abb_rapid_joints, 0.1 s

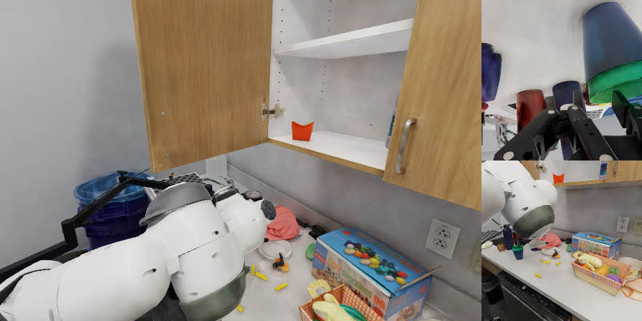R joints -24 62 62 -108 -2 151 -74, 516 469 103, -21 75 -63, -98 -11 18, 37. Camera 248 -382 700, 36 88 -30, 93 -37 0
MoveAbsJ [-23.8,62.4,62.3,-107.6,-1.6,151.3,-73.7], vmax, fine, tool0;
g_MoveTo 36.5;

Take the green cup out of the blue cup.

MoveAbsJ [-22.9,62.8,61.9,-106.6,-1.7,151.4,-73.6], vmax, fine, tool0;
g_MoveTo 36.3;
